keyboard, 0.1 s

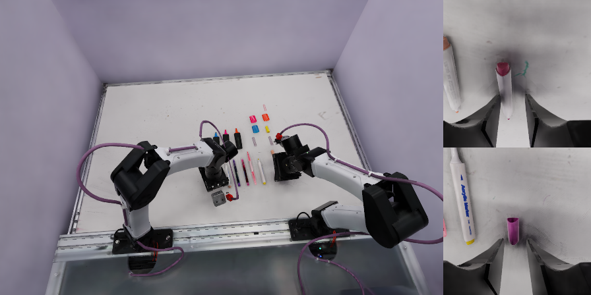R 208 867 348, -21 93 30, 97 15 20, 29. L -60 874 364, -3 100 -2, -93 -3 -37, 30. Camera 889, -2 87 48, 100 2 0

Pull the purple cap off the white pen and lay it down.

R> r15 w1 L> r13 w1 q1 l1
